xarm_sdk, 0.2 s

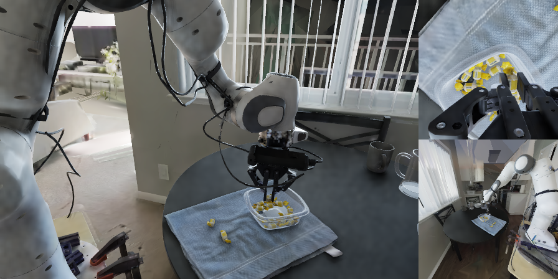R 577 -54 121, -2 -2 -100, -64 77 0, 14. Camera 62 -502 602, 51 75 -42, 82 -57 0
arm.set_servo_cartesian([576.5, -54.1, 120.7, -179.9, -1.8, -140.4])
arm.set_gripper_position(143)

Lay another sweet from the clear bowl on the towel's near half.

arm.set_servo_cartesian([536.4, -62.5, 122.4, -180.3, -0.2, -145.2])
arm.set_gripper_position(0)
